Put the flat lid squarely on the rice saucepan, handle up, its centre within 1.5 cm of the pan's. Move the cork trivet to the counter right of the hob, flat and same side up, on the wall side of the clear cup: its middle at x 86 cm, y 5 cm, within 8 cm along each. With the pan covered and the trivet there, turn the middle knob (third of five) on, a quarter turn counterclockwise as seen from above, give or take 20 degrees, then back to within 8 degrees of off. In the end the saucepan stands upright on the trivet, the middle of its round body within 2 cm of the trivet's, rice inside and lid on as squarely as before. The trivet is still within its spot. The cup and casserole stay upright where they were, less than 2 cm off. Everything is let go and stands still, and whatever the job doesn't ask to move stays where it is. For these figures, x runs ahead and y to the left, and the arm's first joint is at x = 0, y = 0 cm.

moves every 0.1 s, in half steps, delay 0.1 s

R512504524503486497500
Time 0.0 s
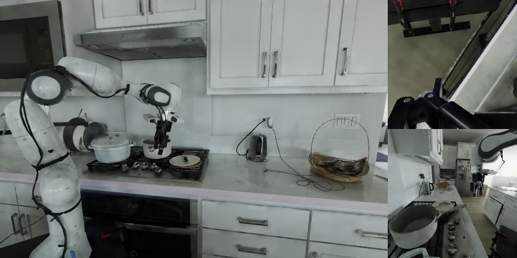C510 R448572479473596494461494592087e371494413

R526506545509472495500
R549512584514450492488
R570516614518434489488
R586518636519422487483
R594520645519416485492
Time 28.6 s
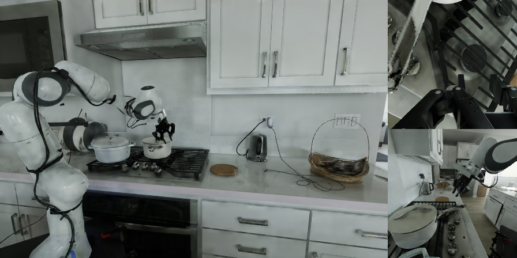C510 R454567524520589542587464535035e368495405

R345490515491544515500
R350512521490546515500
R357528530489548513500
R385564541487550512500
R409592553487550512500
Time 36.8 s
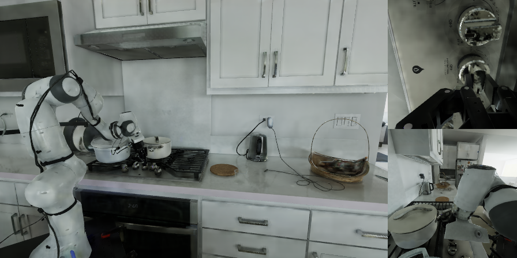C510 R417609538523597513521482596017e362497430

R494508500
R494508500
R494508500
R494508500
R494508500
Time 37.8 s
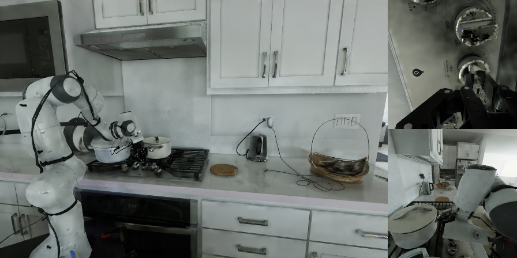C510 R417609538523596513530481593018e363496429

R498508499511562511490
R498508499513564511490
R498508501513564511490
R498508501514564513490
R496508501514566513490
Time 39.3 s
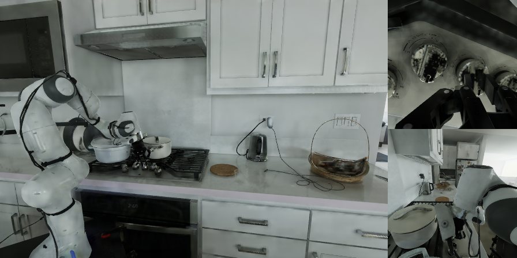C510 R416609537519597513597479512019e354499432

R497496503514556505490e410534526
R499496504511548501490
R499496504505534497490
R499498504503522497490e445526519
R499498504501514498514
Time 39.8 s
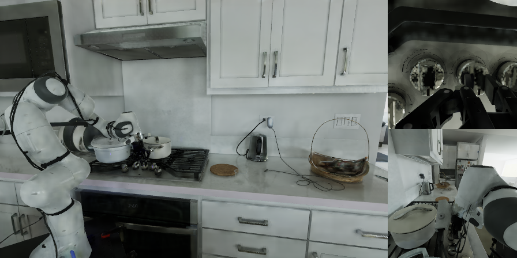C510 R416609537519597515597483485018e346501434

R499498504501510498513
R499498504499508498513
R501498504499508498506
R505496503499508498500
R507496502
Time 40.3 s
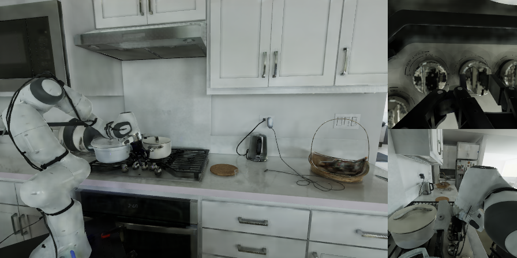C510 R415609537520597515597483481031e342503435

R505494503
R503496503
R501498504
hold
hold
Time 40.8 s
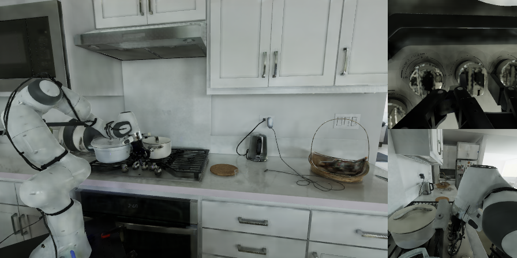C510 R416608538522597514596481479031e340504436

R494474500
R491446498
R477406498516492504505
R464376495529484507505e445504409
R465358501552474509513e455498379
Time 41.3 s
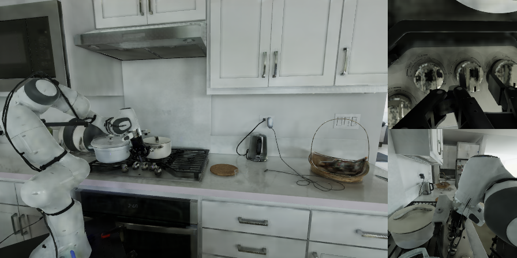C510 R415601539519597517596485478034e339504432

R477352500567468509509
R516364500578466506516
R552382501584466505509
R588430495578470504508
R582480490554480502500
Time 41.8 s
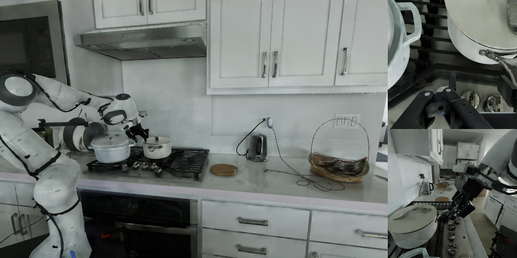C510 R414570543505578563600499495054e338502413

R591512492549484504500
R568528498533490501500
R564536498529492501500
R561542494525492500500
R540540494516494500500
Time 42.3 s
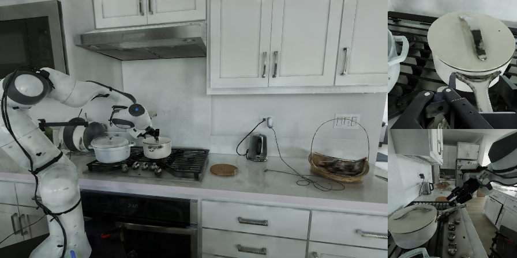C510 R428565542497554584600501503055e351497409

R525536493506494500500
R509532495
R501526498
R499524496
R501526496
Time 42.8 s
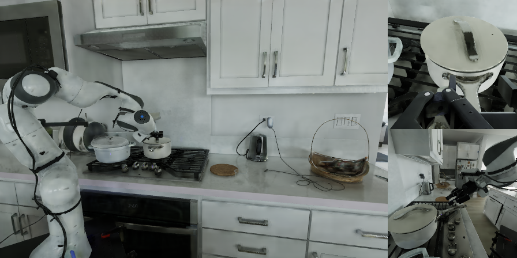C510 R432567542495549587600501506055e356496411

R504526493
R504522493
R504516493
R500510494
R499504496
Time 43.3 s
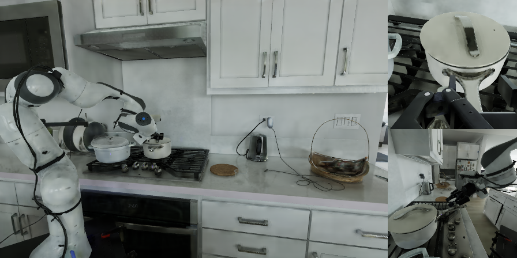C510 R432570542493549587600502507055e358495411

R499500496
R499498496
R499498496
R499498496
R499498496
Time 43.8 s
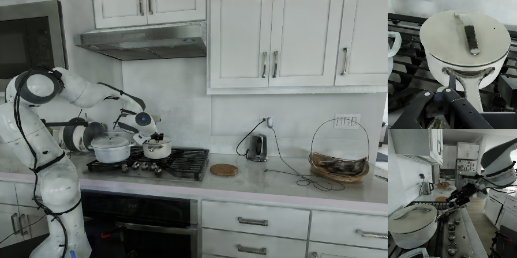C510 R432570542494550587600501507055e358495411

R499496496
R497496497
R498498499
hold
hold
hold
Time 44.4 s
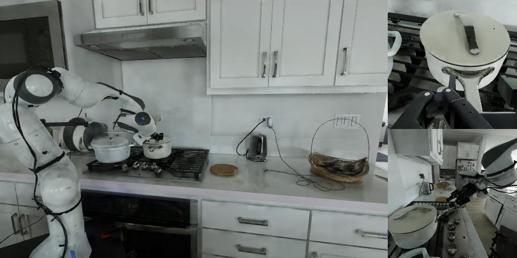C510 R432570541494550587600500507055e358495411

hold
R501520510
R501540518
R502556524
R505566528
R507566525
R510562522501498498500
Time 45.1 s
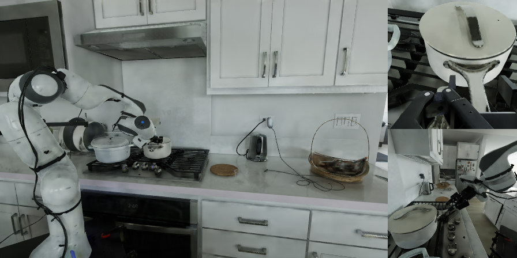C510 R431576542494551586600502506055e360495413

R509552518
R509546516
R509530516
R508518514
R508510514504500499460
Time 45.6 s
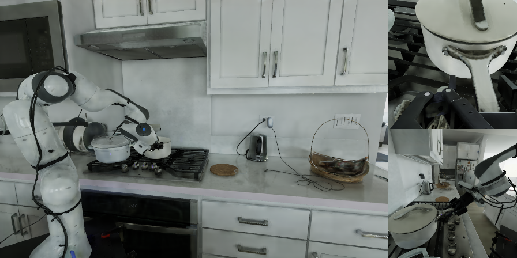C510 R431585543493551586600502507055e365494417

R508504514504500499460
R508504514504500499460
R508504514504500499460
R507504512504500499466
R506504513502498499474
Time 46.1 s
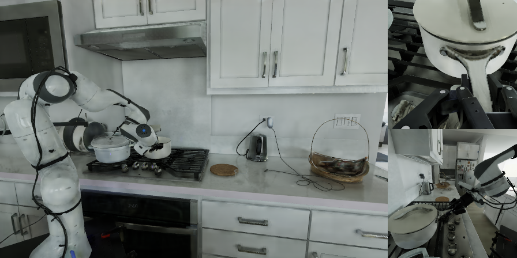C510 R432585543494550586600501506026e365494417

R505504511502498499474
R505502509500500500474
R503502505
R503502503
R503502503
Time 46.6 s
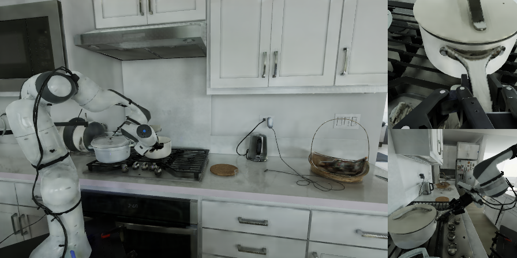C510 R432585544494550587600501507026e366494418

R503502503
R503488503502500499490
R502474501
R502448501504500501490
R502422501506500500490
R508400500508500500490
R510378497510500499490
R538376486514502498490
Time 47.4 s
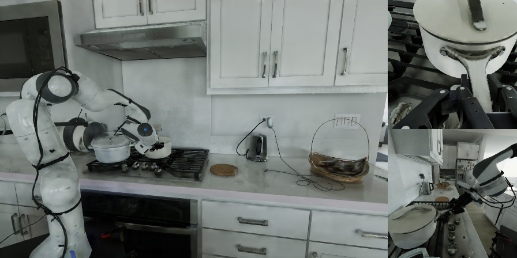C510 R432584544493551585600502507026e367494418

R562374475516506500490
R596378464518508499490
R620384453519510501490
R637394447517512502490
R643404445515512502490
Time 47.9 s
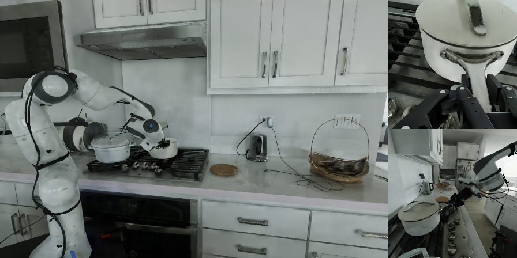C510 R445580538497552585600500504026e367494417

R644408451515510502490
R644410457517510502490
R643410462517508502490
R644410464517508502490
R645410461516506500490
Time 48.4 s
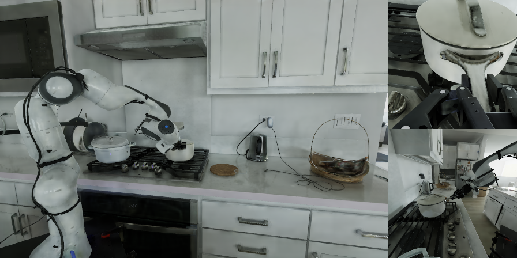C510 R472580525504552585600500495026e377495419

R645410461516508500490
R646410459516508500490
R646410459516508500490
R646410459515506500490
R646410459515506500490
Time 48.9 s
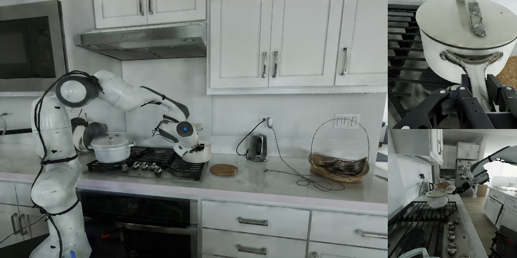C510 R498580515510551585599500488026e391497421

R646410459515508500490
R647410461515508500490
R639412463513508501490
R632412467513506501490
R606422478515504500490
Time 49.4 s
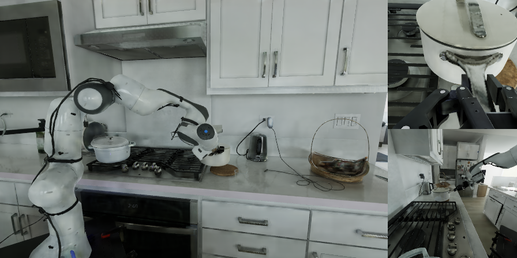C510 R524581504517551584598499481026e406503422

R584428490516500500490
R552436507516498500490e525516510
R527444518516496500490e513510511
R510444522516496498490
R504456522514496496490
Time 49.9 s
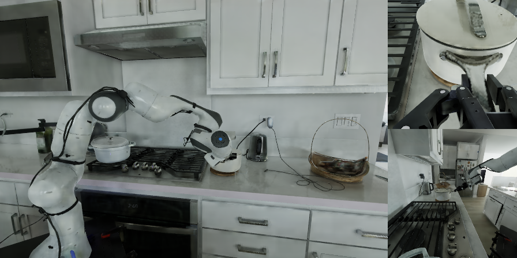C510 R537588499518551584598501478026e417509423

R499454519512496497490
R498450517510496497490
R496448516510498499490
R495446514508498500490
R495446514508498500490
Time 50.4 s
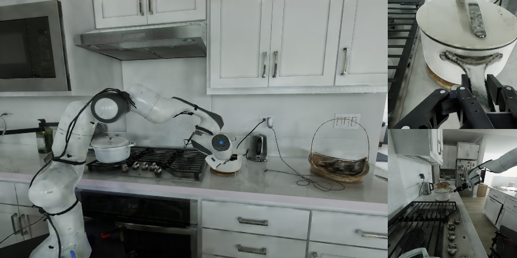C510 R538589500519549585598500479026e418510424

R495446514508498500490
R495446514508498500490
R495446512508498500490
R496448509508498500490
R499448504508500500490
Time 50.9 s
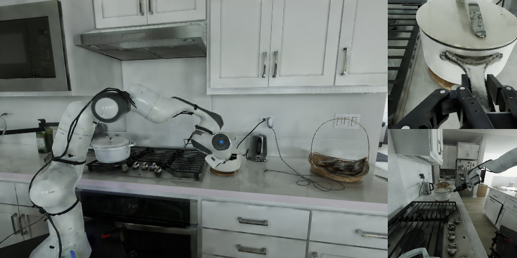C510 R537588501517549586598500480026e418510425

R502454499508502498490
R501466496506502498490
R498482494
R497498495
R497508497
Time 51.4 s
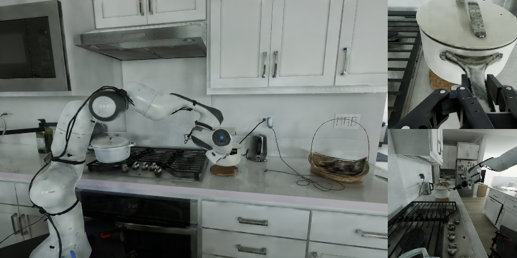C510 R538581502518546587598500480026e417509424

R497512497
R496512499
R498508501
R499504502
hold
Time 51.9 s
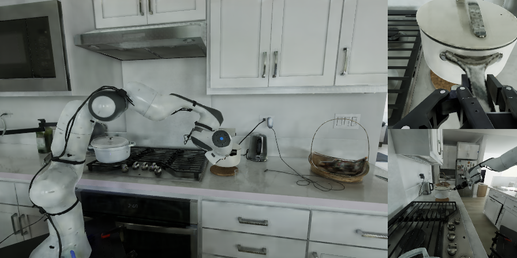C510 R537582501517546587598501480026e417509424

hold
hold
hold
hold
R504500499
R504500499
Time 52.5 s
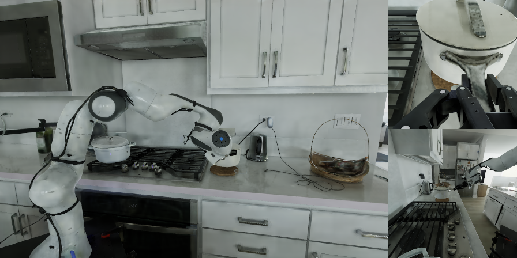C510 R537582501517546587598501480026e417509424

hold
hold
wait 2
R502512499
R501522498499502496490
R501534496
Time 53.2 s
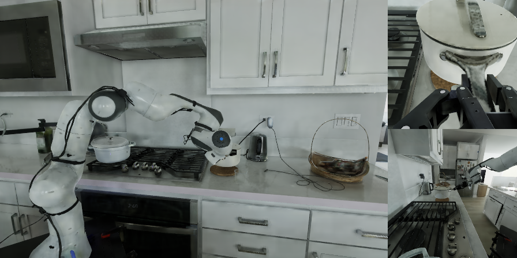C510 R537582501517545587598500480026e417509424

R499546496497502495490
R499550496
R497548497
R498544499
R498538499
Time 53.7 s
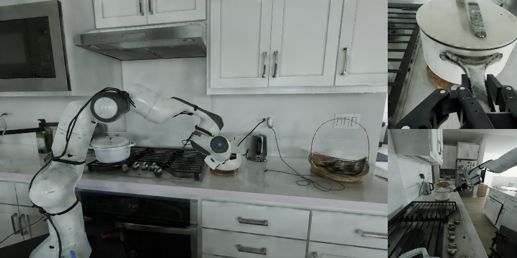C510 R537588501519546587598498479026e418510424

R498534499
R498534499
R496526499
R496524499
R495524497497498503534
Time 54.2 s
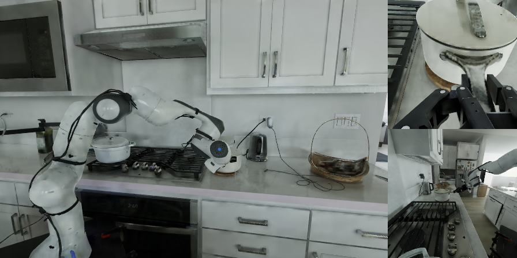C510 R538591501520545587598497479026e419511425

R495524497497498503534
R495524497497498503534
R486554487488496503526
R479578485486496508517
R479580485486496508509
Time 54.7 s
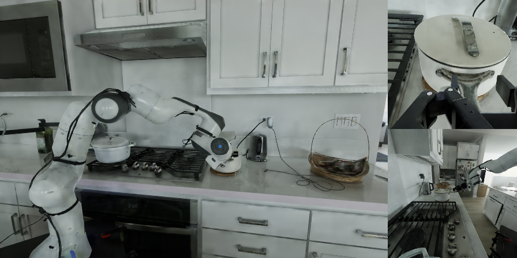C510 R539585502521540589598496478054e419510424

R486564487489498505500
R495536491492500502500
R500516494
R501508498
R502506499
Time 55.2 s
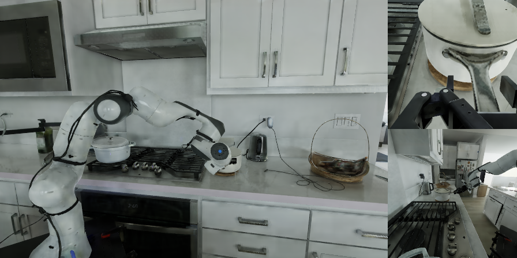C510 R537594501518545587598498480060e420511424

R502504499
hold
R498478494
R497454488
R494422477
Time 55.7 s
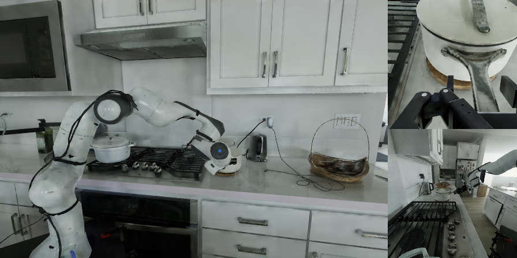C510 R537594500519546587598498480060e420511424

R491392467
R483374451
R475364438
R471382439
R469404446505498505500
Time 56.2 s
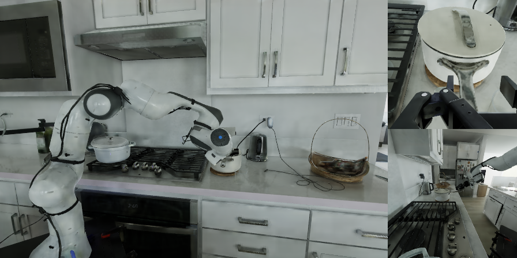C510 R538579493521547586598495479060e414507422

R470438467505498505500
R473462484503498505500
R476478496503498505500
R480482501503498505500
R482480503503498505500
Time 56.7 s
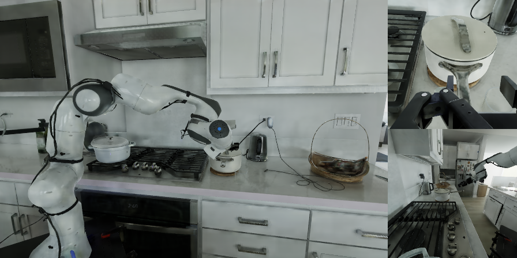C510 R536571487521547586598496479060e409504419

R482476503
R486476502
R489482499
R493490498
R497498497
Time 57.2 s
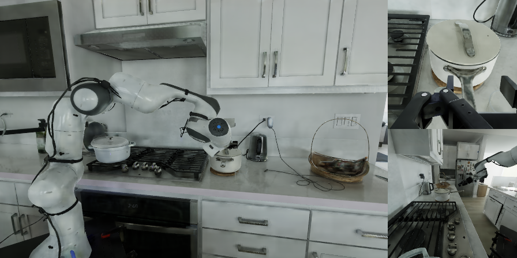C510 R534568488519546587598498479060e408503419

hold
R502504501
R502504501
R503502503
R503502503
R504502501
R504502501
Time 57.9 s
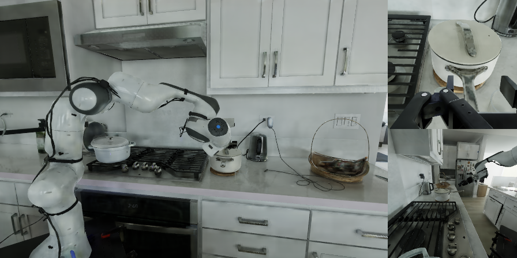C510 R533568488519546587598498480060e407503419

R504502501
R504502501
R504502501
R504502501
R504502501
R504502501
R504502501
R504500501
R504500501
R504498501
R504498501
R504498501
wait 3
